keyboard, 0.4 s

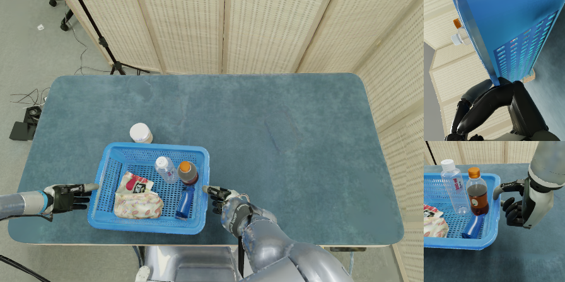R -26 700 125, -63 19 75, 39 91 10, 8, tips -26 104 104, -50 116 134, -44 86 82, -52 85 64, -65 83 51. L -350 701 129, 76 16 63, -33 93 17, 8, tips 19 96 108, 50 109 135, 48 82 96, 54 78 73, 64 80 57. Camera 846, 0 93 37, 100 0 0

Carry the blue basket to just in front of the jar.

R> a70 f8 s1 q2 x8 L> a71 f8 s12 q2 x8
